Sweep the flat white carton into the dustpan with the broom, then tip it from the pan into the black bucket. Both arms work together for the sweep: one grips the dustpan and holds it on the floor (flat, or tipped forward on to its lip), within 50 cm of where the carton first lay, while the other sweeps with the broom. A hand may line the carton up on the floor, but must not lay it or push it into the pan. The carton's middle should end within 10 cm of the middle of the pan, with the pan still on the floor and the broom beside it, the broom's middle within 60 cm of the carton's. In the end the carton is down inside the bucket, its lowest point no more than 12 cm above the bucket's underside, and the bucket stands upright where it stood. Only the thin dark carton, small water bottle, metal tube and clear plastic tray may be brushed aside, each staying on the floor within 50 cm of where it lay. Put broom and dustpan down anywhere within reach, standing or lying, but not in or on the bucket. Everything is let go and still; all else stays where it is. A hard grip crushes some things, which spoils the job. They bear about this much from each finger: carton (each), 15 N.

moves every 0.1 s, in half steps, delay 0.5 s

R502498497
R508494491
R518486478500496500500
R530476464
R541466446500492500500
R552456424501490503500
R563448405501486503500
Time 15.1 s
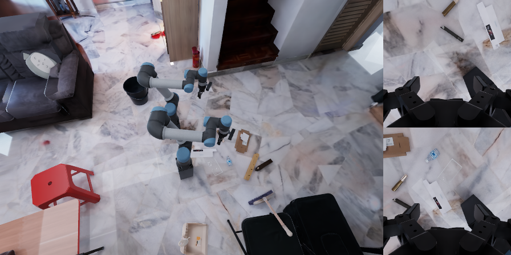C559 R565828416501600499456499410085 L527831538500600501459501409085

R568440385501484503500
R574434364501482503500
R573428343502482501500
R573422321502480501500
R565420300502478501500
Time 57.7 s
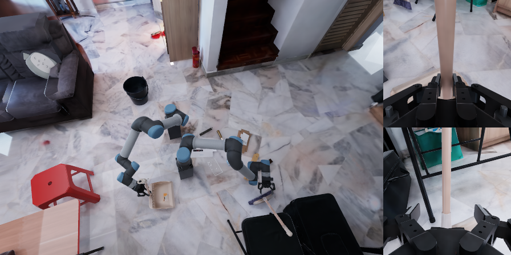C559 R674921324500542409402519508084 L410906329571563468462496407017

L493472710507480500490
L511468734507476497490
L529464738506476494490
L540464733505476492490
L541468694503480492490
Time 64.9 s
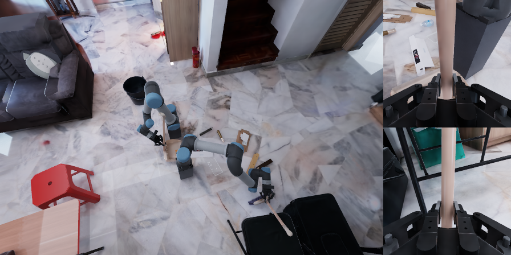C559 R675927309501542409402518508017 L435909443576558470468493406017

R495472518497500498490
R494462520495500497490
R493456522493500496490
R493452522493500496490
R494450525492500497490
R495450523492500497490
R497460517494500498490
R498470511
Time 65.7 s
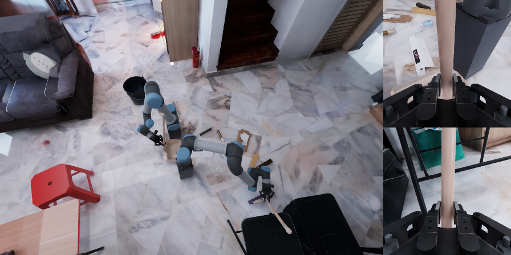C559 R674925311501541409402518507018 L435909443576558470468493406017

R498480506
R499486502
R500490500
R501494498
hold
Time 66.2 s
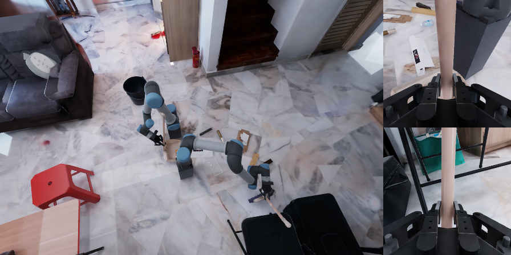C559 R673919315501538407402520506018 L435909443576558470468493406017

hold
hold
hold
hold
hold
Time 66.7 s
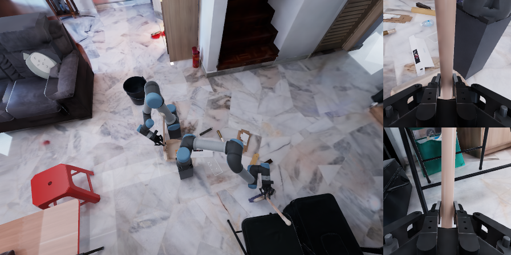C559 R673917315502537407402520506018 L435909443576558470468493406017

R501504498
R500504500
R498506499
R498506499
R498506499
R501506503503500499490
R509510513504494498490
R520514529510486495490
R535516550515476491490
R552518575522466488490
R568512602527454484490
R583506631529442480490
R593496660530432479490
R599482688530420474490
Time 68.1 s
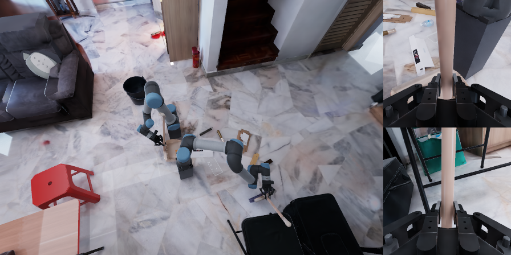C559 R674919317505539408402521504018 L435909443576558470468493406017

R600466717529412473490
R595448742526404469490
R571450694518424476490
R561434711514420474490
R546418730511414471490
